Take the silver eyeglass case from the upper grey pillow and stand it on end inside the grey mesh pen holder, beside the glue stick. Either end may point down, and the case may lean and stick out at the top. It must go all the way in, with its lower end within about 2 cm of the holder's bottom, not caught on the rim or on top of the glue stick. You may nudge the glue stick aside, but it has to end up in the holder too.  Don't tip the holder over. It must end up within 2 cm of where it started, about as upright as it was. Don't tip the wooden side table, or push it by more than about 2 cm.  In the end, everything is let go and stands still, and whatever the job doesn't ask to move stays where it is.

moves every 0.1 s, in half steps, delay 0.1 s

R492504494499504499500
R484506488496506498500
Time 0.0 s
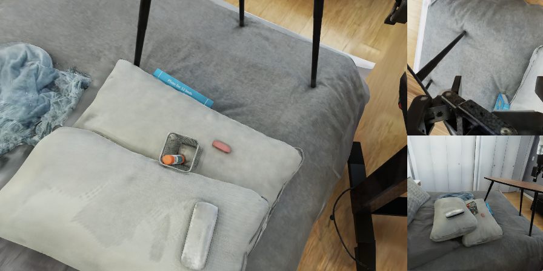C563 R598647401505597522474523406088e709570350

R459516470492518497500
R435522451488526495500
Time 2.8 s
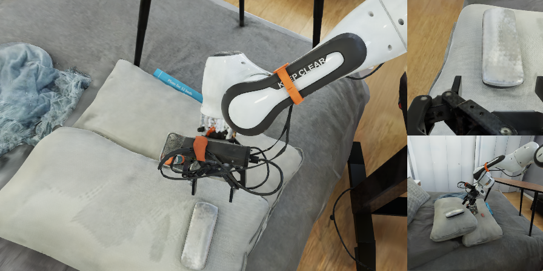C563 R498714309492575434404511524088e610610360

R471508480494510500500
R477496489496508501500
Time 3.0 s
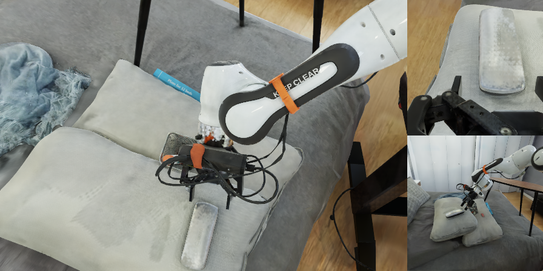C563 R497718307491574434404511525088e608613359

R479490495496508501500
R482490495496506501500
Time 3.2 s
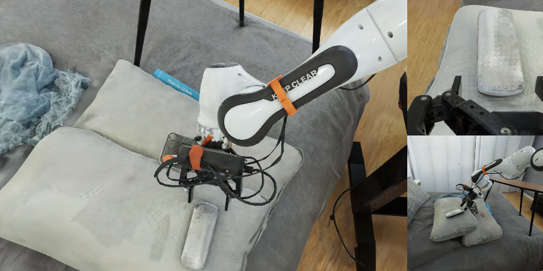C563 R496718307491574433404511526088e608614359

R485490495497506500500
R486492494497506500500
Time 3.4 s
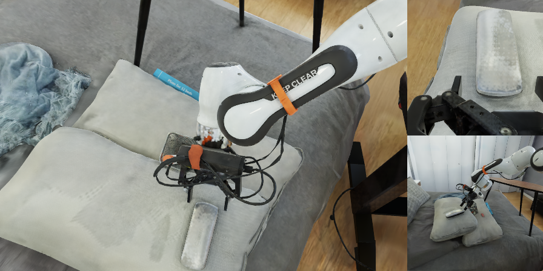C563 R496717307491574433404511526088e608614359

R489494494497506500500
R493498495
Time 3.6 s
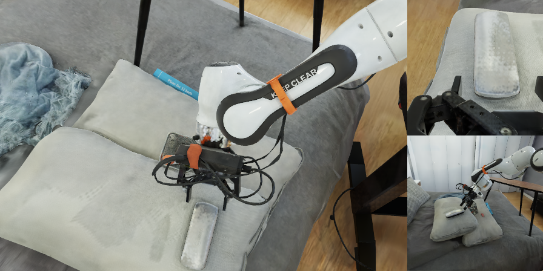C563 R495717306490573433404511527088e608614359

R496500498
hold
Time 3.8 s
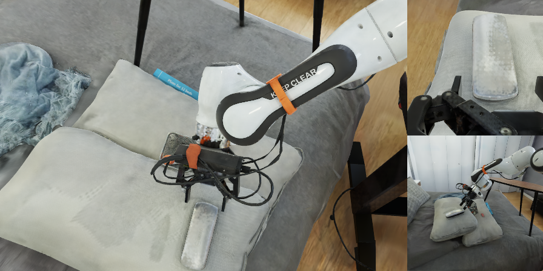C563 R494717306489573433405512528088e607614359

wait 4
R503510494
R503520489500498503500
R504532483
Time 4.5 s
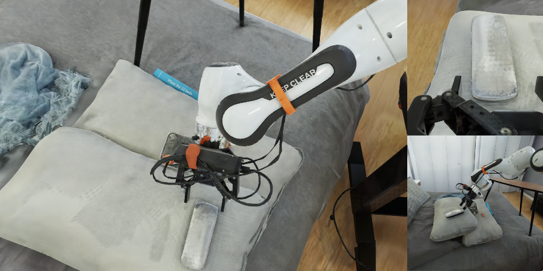C563 R494717306489573433405512529088e607615359

R504542478500496506500
R503540479500496506500
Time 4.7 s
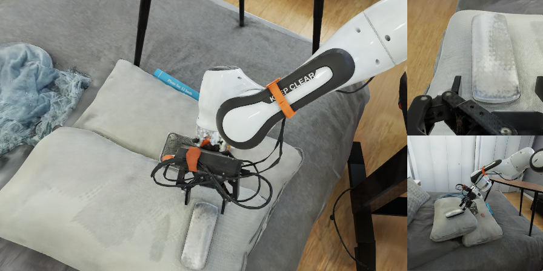C563 R494719305488573433405512529088e607616359

R501534483500496506500
R498520491500496506500
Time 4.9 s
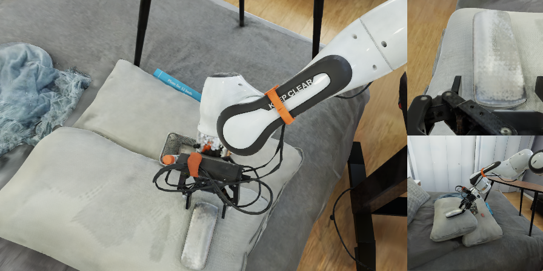C563 R495722303488573433405511529088e606617358

R497508497500496506500
R497502500500496506500
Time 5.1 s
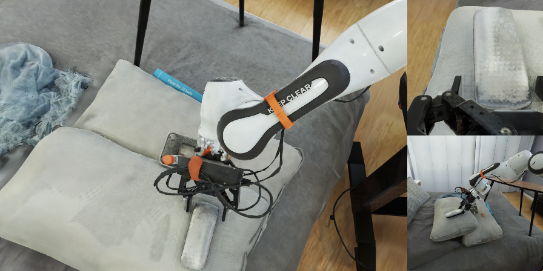C563 R495724302488573433405511529088e606618358

R497498500500496506500
R500498500500496506500
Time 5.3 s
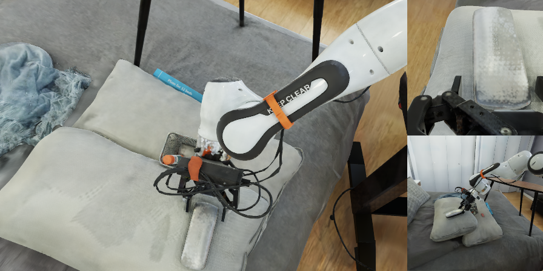C563 R495724302488573433405511529088e606618358

hold
R501500501500496503460
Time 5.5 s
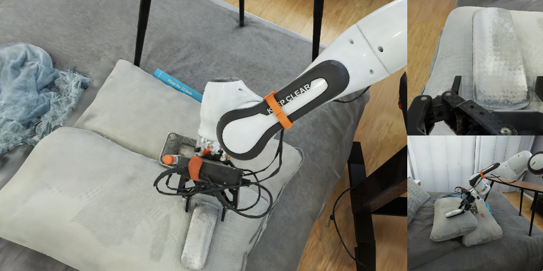C563 R494724302487573432405510529088e606618358

R503500500500498500460
R503500500500498500460
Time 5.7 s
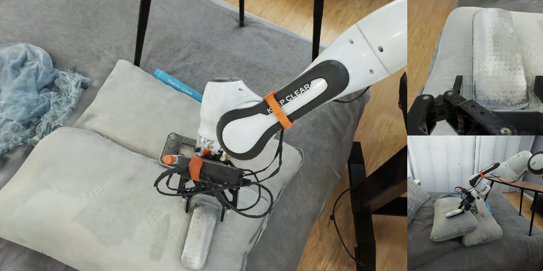C563 R494724302487572432404509528080e606618358

R503500500500500500460
R503500500500500500460
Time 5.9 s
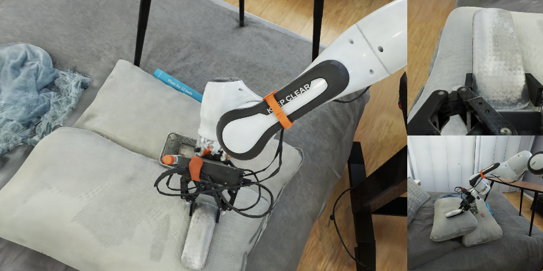C563 R494724302487572432404509528062e606618358

R503498500499500499460
R503498500499500499460
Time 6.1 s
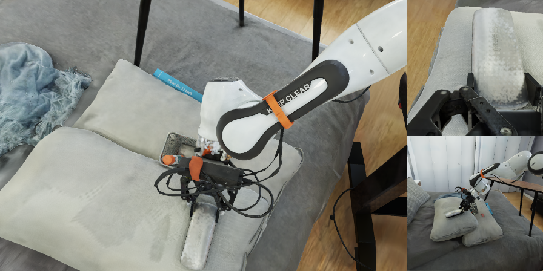C563 R494724302487572432404509527061e606618358

R503498500499500499460
hold
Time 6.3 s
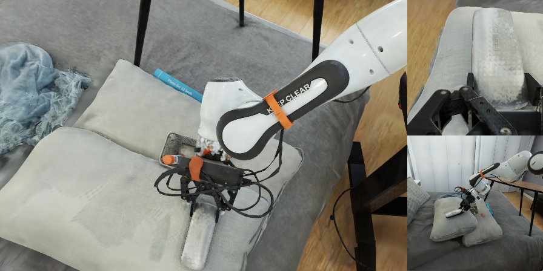C563 R494724302487572432404509528061e606618358

hold
hold
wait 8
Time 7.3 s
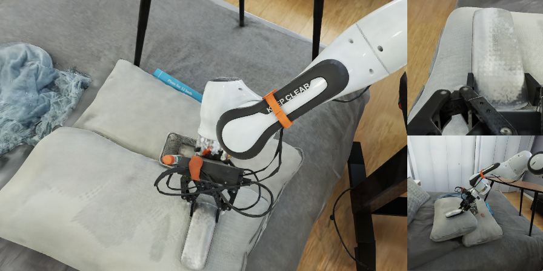C563 R494724302487572432404509528061e606618358

R503488500
R504476502501498501490
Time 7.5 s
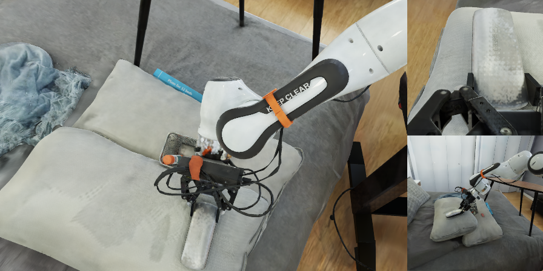C563 R494724302488572432404509527061e606618358

R505446506509492510490
R508418512520488519490
R512400522535476533490
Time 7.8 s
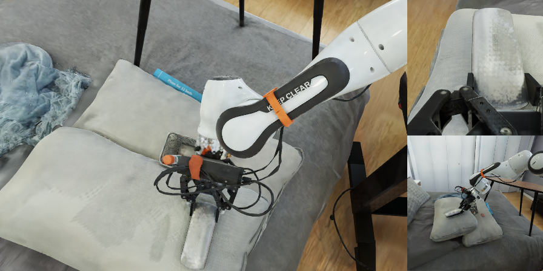C563 R494722302487572432404507526061e606617358

R517396531550468544490
R518404541563462549490
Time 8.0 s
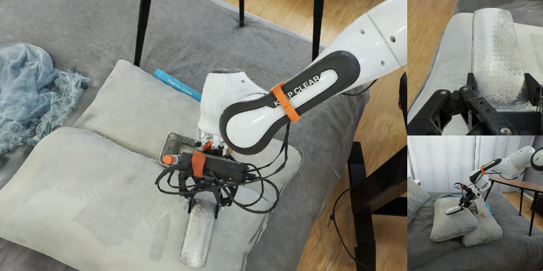C563 R493714303485574435402499521061e609612357

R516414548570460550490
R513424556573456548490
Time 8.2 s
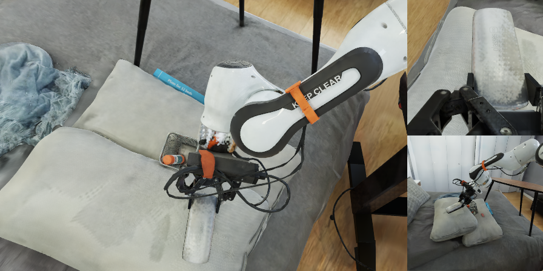C563 R493707304482580444402485510061e612605355

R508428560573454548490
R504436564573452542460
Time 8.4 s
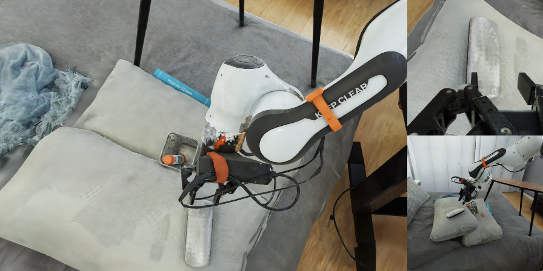C563 R493702307478586455404473496048e616600352

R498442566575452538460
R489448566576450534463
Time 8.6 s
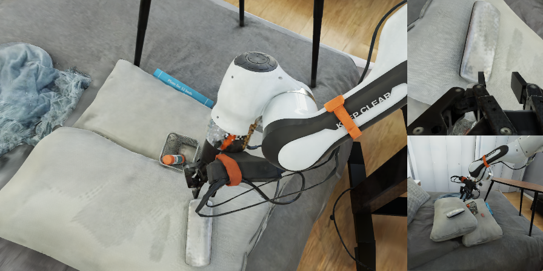C563 R493697311474591467408466479032e619596349

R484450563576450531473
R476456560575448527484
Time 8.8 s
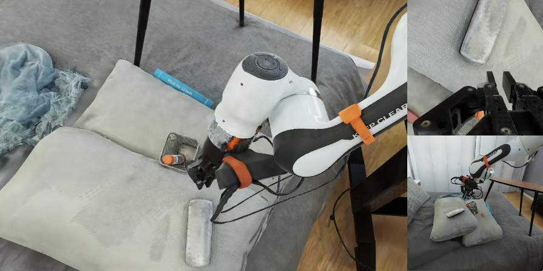C563 R493694316471594481414466462011e622593347

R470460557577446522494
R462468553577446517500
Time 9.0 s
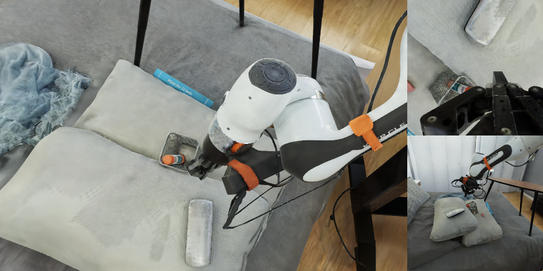C563 R492692320468595494422470446000e623593344

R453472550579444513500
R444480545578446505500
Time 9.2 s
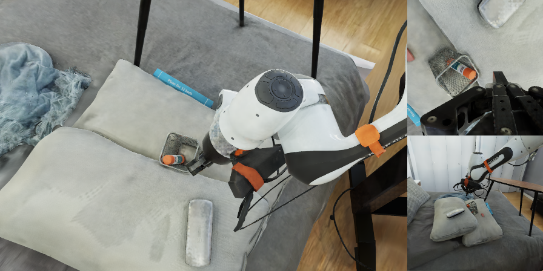C563 R490691325465593507430479431000e624593342

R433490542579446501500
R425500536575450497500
